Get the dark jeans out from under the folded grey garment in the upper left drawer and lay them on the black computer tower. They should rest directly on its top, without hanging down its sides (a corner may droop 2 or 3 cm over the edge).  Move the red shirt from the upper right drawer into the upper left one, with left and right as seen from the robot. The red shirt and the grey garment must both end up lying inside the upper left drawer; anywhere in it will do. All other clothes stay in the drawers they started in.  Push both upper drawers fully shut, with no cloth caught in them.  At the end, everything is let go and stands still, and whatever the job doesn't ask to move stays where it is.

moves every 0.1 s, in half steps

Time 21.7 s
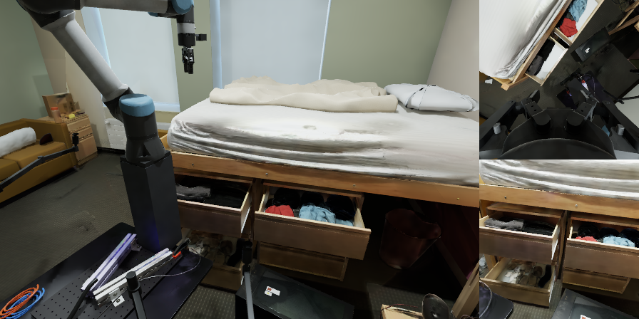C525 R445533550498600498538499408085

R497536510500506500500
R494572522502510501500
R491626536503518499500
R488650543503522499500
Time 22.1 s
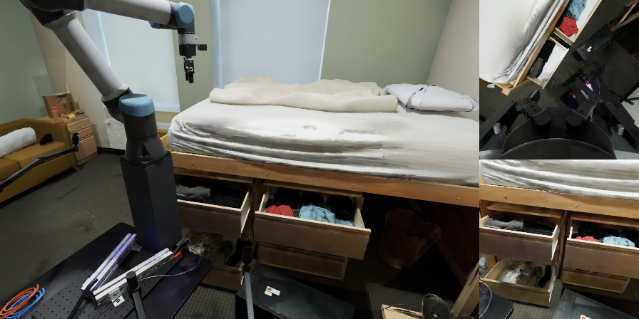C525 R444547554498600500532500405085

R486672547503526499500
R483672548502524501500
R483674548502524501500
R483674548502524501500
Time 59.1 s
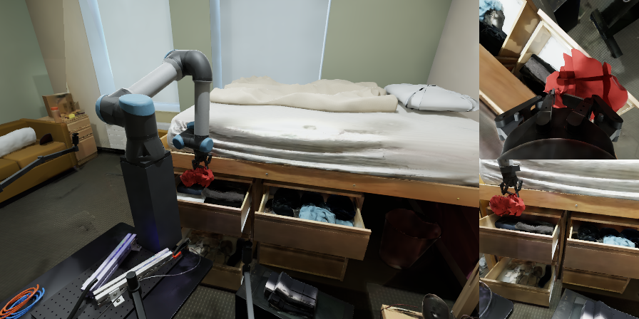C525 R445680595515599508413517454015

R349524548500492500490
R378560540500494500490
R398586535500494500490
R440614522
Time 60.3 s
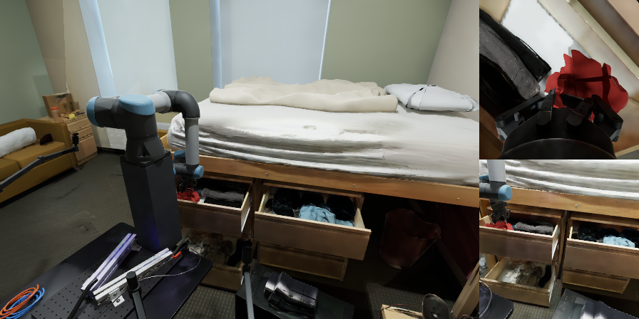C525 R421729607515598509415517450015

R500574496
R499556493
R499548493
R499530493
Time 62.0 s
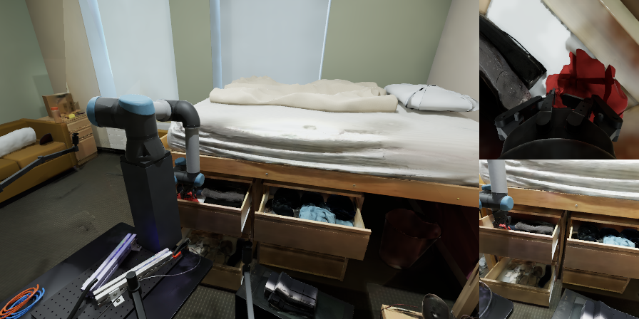C525 R421742606515599508415517450014

R500494500500500500511
R499492502500500500532
R502490505502500501524
R501462503503494499528
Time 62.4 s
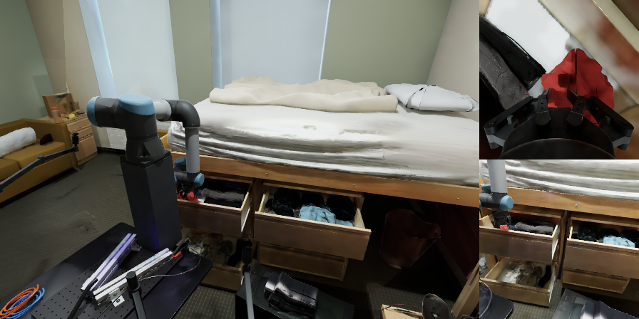C525 R421741605514599508415516450044

R499434497503488499516
R497402492501482498520
R497390492502480501513
R516386477502476501522
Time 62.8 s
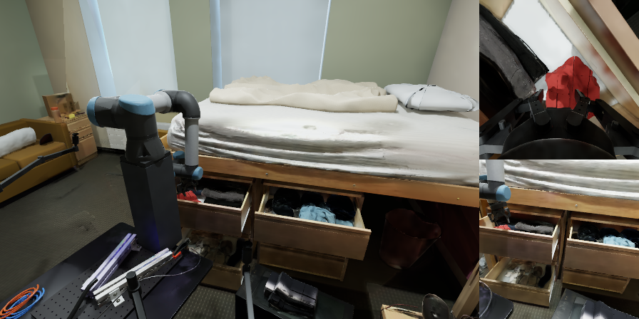C525 R421726602513599509421516441069

R535386461503472499512
R575414434503468499512
R601440418503468499500
R623464404503468499500
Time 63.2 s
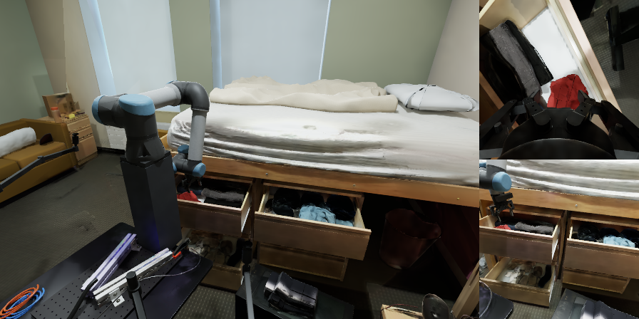C525 R434713589511599512434516427082

R625470401501468498500
R625474396501468498500
R625476396500468500500
R622478393502468501500
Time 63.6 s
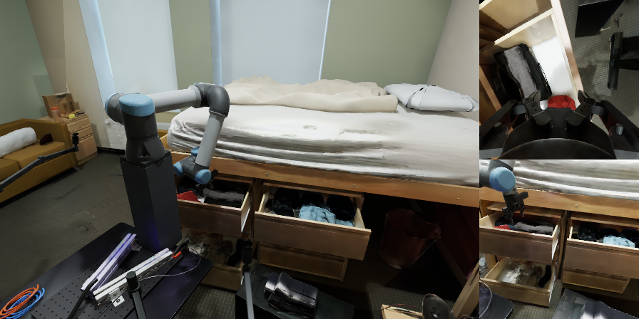C525 R456708570509599514449517415082

R620482392502468501500
R615492389504470497500
R610504385506472496500
R596526382509476495500
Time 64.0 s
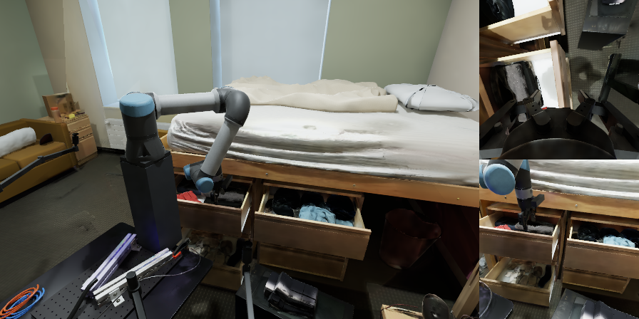C525 R476708550506598518466519408082

R584540379511480496500
R563568395516484495500
R554586408521488493500
R535604451526492493500
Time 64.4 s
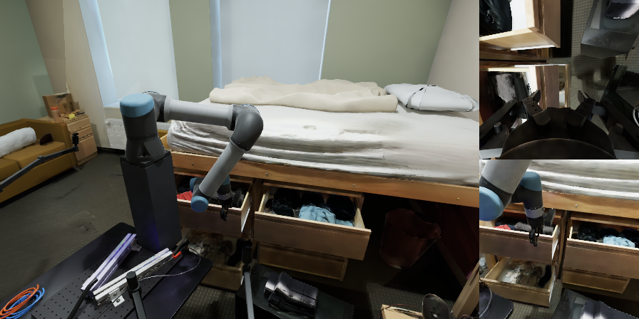C525 R487721531507595529475530408082

R524608478527496491500
R510606507526498493500
R506602510526500493500
R505562509515500496500
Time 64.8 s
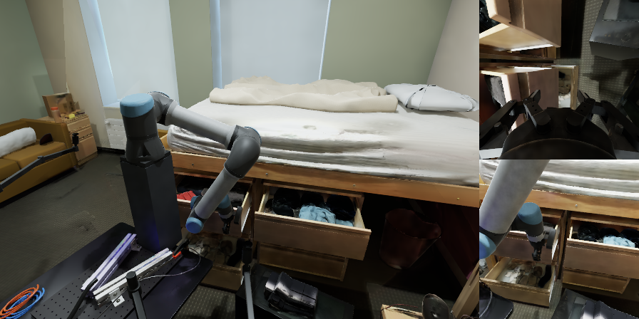C525 R489739531511589544478545414082

R503526504508500497500
hold
R504496500
R502498501
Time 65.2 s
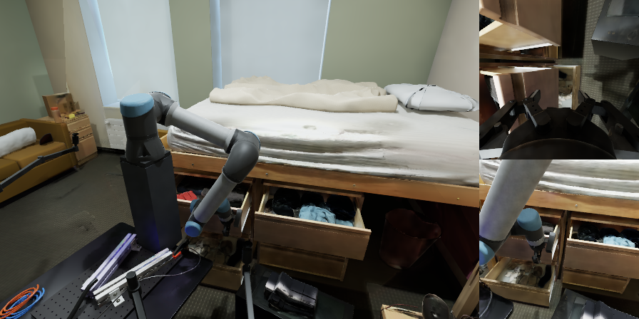C525 R489741532511588546478547414082

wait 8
R506500514
R509500527503500499500
R513500537
R513500537505500498500
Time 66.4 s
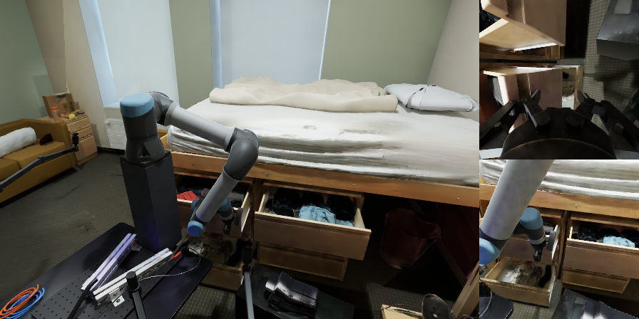C525 R491741536512588547479548415082

R514502549
R516502557505500498500
R519502579507500499500
R525502590510500498500
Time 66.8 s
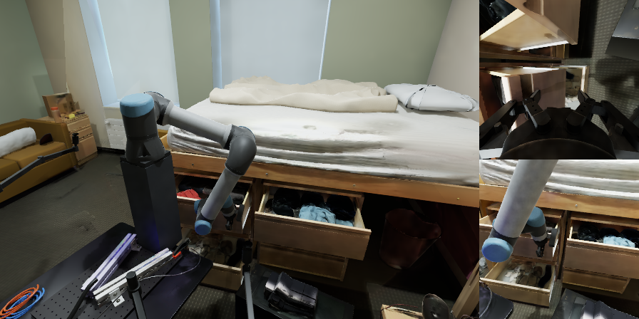C525 R493741547512586550479551417082

R527504603511500496500
R530504606511500496500
R528504610511500496500
R525504608510500498500
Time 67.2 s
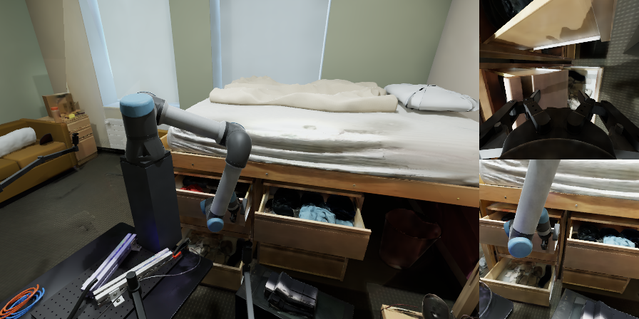C525 R499741566514582556481557420082

R525506608510500498500
R523506607510500498500
R521508606510502498500
R519508605509502500500
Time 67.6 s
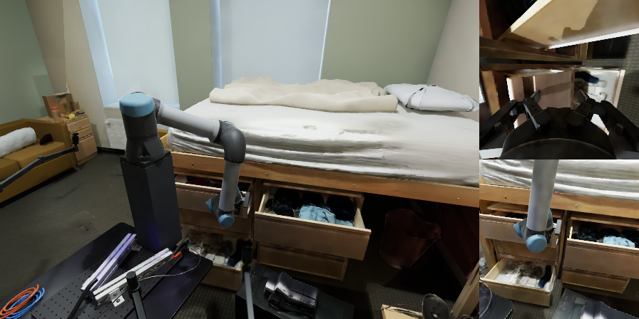C525 R504741586516578561482563424082

R520510604509500500500
R520510599509500500500
R517510588507500499500
R515510579
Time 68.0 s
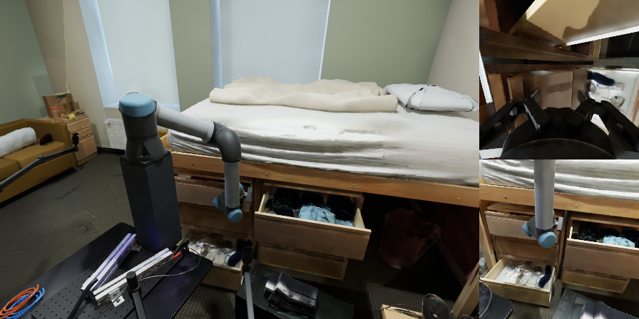C525 R509742604517574565482567428082

R509510563
R507510553
R503510535
R501510525
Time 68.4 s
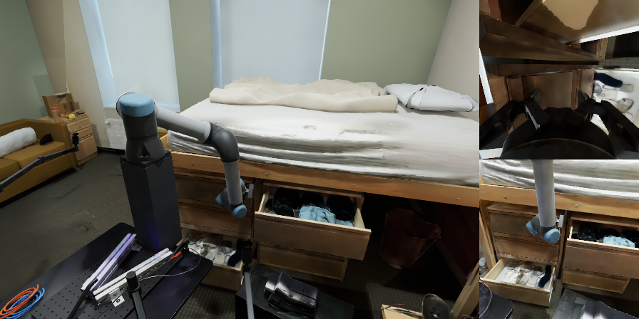C525 R511742614517574565483567428082

R497510510
R495508502
R483508445494500504500
R468508393487500505500
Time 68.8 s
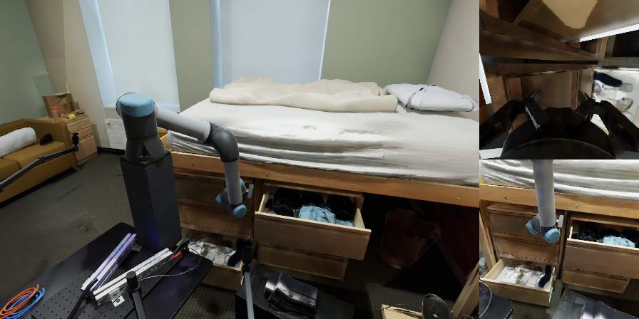C525 R510743610516576564482566427082

R458504341481500506500
R460498329480500504500
R460496318480502504500
R460496318480502504500
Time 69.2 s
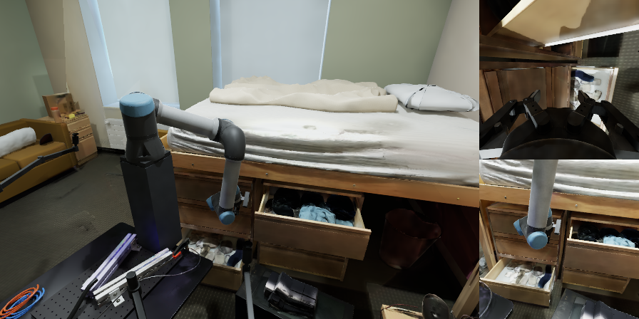C525 R501743579514583554480556419082

R461496316479502505500
R464496315479500505500
R473492315480500504500
R480490314483500503500
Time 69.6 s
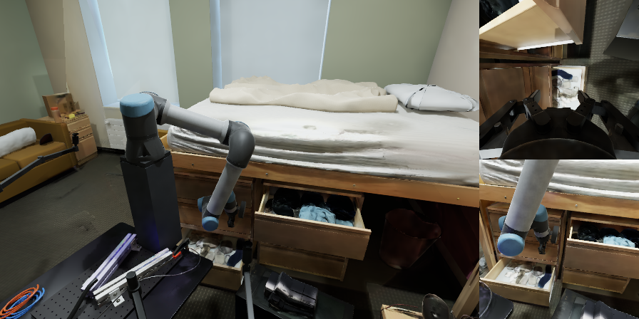C525 R495742546511590543478544413082

R512488321487500503500
R542490329490500502500
R599494377498500499500
R633498416505500498500
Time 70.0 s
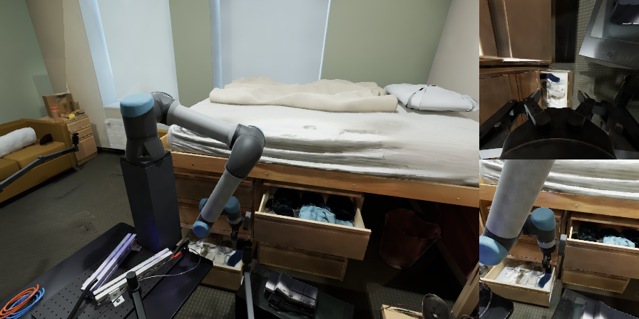C525 R504740520510591539478541411082

R661500454511500496500
R664500461511500496500
R636500496508502497500
R607498523
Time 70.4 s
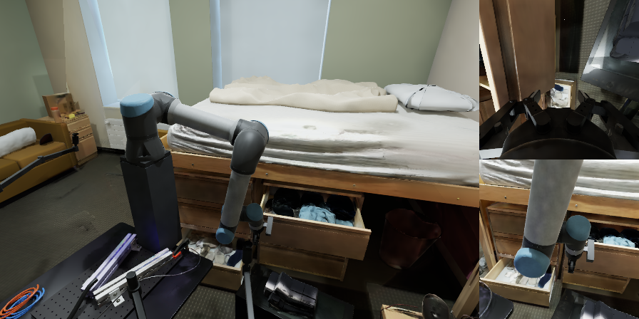C525 R530741516511589545479546414082

R553498528
R525498512
R504500497
R504500497
R504500497
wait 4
R505500512503500499500
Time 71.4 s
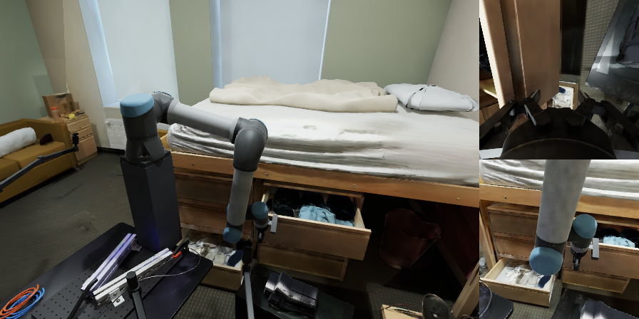C525 R535740518512588545478547414082

R508500524
R509502536
R503504539504500500500
R505506549
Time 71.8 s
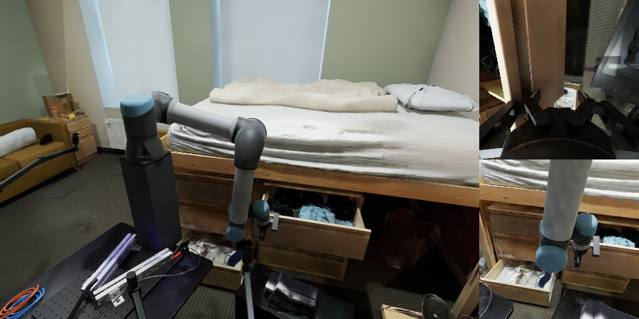C525 R538740524513587547479548415082

R505506558507500499500
R509508576507498499500
R510508588509498500500
R513510600509498500500
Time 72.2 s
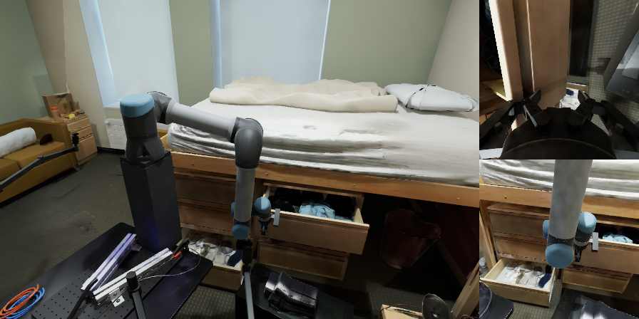C525 R541740537513585551480552417082

R514508603510500498500
R513510605510500498500
R513510605512500499500
R513510605511500501500
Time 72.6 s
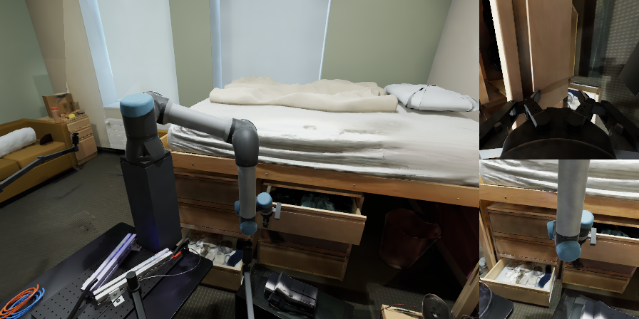C525 R546741555515582556480558421082

R511510604512500499500
R511510604509498500500
R511512604510498498500
R512512602509498500500
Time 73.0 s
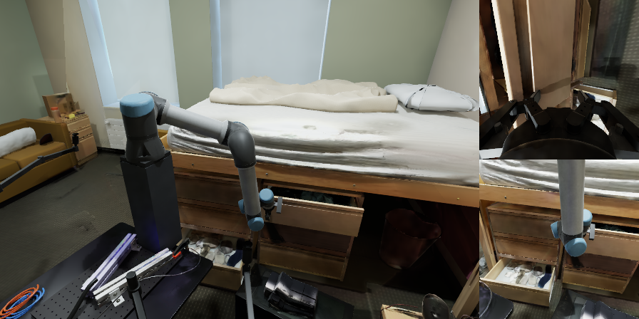C525 R551741573516578561482563424082

R510512601510500498500
R510512597509500500500
R510512594509500500500
R505514580
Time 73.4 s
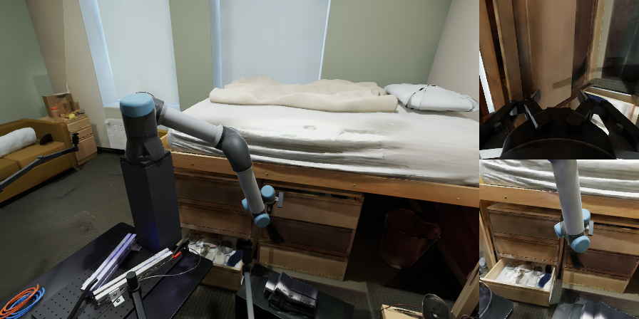C525 R555741590517574565482567428082

R502514572
R499514557
R498512550
R493512532
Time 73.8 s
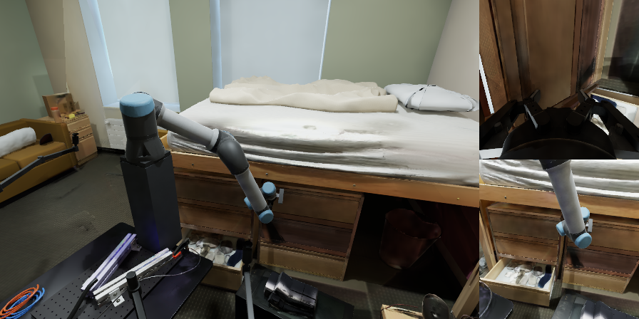C525 R557742600517574565482568429082

R492512525
R489512513
R488512505
R474504476496500503500
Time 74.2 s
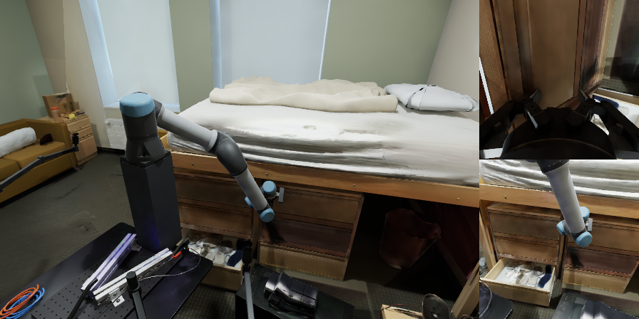C525 R557742602517574565482568428082

R462498450
R451486422495500502500
R454478413495498502500
R450474406493498501500
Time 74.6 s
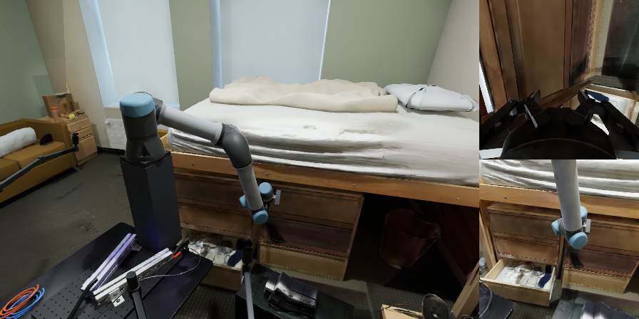C525 R549740589515576563481565426082

R451472405493500501500
R457474412
R461476421496500500500
R478486454
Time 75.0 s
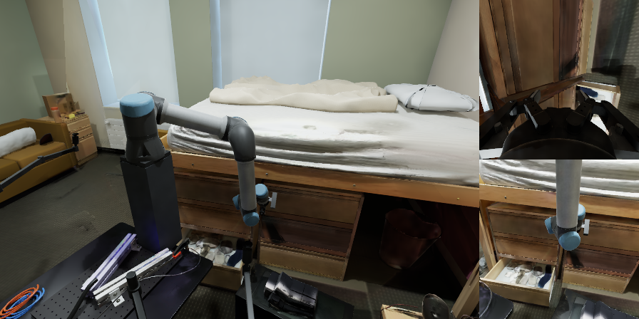C525 R541735574515578560481562424082

R490492479
hold
hold
hold
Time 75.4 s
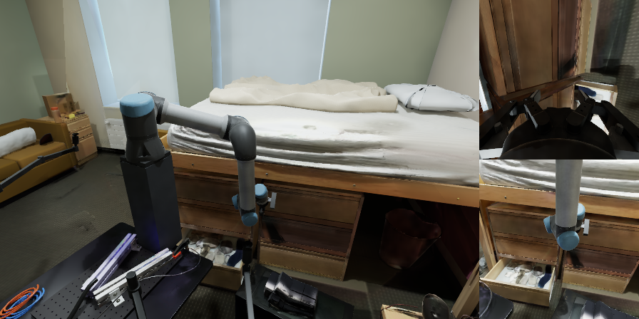C525 R541735573515579560481562424082

hold
hold
hold
hold
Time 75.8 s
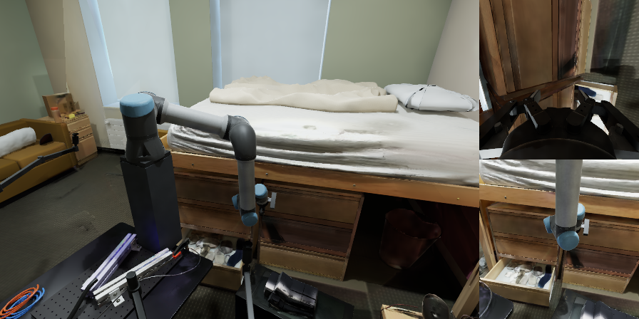C525 R541735573515579560481562424082

hold
hold
hold
hold
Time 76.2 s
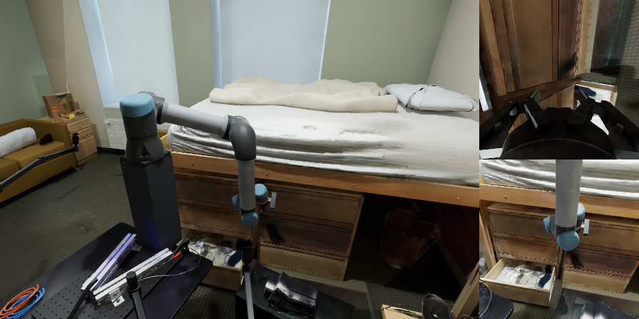C525 R541735573515578560481562424082

done
